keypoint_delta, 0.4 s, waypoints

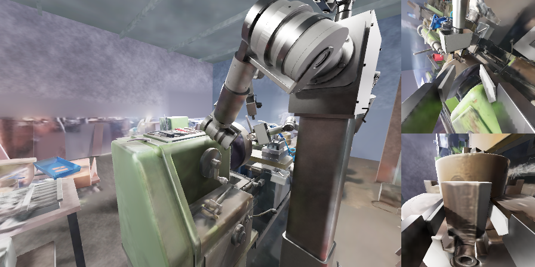R 387 242 1139, -60 38 71, 26 93 -27, 46. L 318 53 891, 37 74 56, -14 64 -76, 34. Camera 170, 0 18 98, 100 0 0

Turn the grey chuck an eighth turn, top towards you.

R504512496500497499496490504 L500500500500500500500500500
